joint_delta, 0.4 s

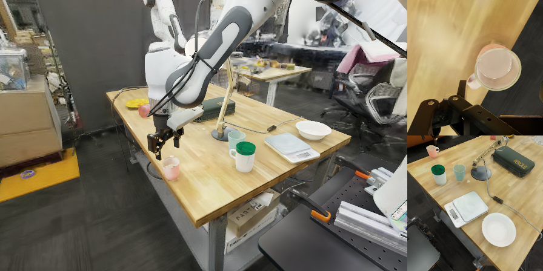R joints 3 48 28 -100 -34 142 29, 576 326 105, 3 1 -100, -35 94 0, 87. Camera 11 560 508, 72 -50 -49, -58 -82 -2

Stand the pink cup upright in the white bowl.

R505513503519512474491501
